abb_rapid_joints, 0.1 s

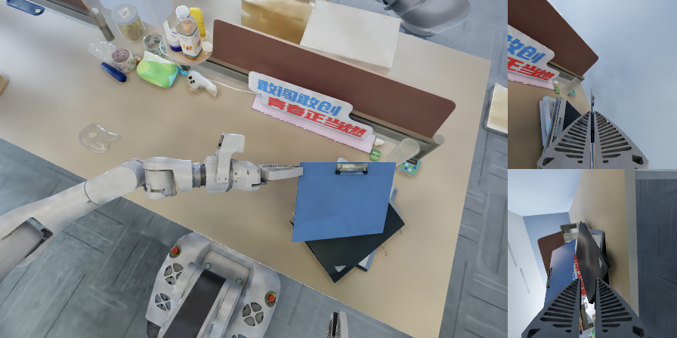R joints -129 -8 35 -116 125 -36 3, 203 -385 113, 96 14 -25, -27 17 -95, 24. L joints 34 37 44 -102 -109 27 15, 483 -128 290, 52 -81 -26, -38 -49 79, 2. Base. Camera 211 -126 949, 32 14 -93, 41 -91 0
T_ROB_R: MoveAbsJ [-128.5,-7.9,35.2,-116.1,125.2,-35.9,3.3], vmax, fine, tool0;
T_ROB_R: g_MoveTo 24.2;
T_ROB_L: MoveAbsJ [33.8,37.4,43.9,-102.4,-109.3,27.5,15.5], vmax, fine, tool0;
T_ROB_L: g_MoveTo 1.9;
Set_base [0.0,0.0,0.0];

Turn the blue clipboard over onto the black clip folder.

T_ROB_R: g_MoveTo 25.3;
T_ROB_L: MoveAbsJ [36.3,34.6,45.3,-98.4,-108.0,24.7,11.7], vmax, fine, tool0;
T_ROB_L: g_MoveTo 0.0;
Set_base [-0.2,-0.2,0.0];
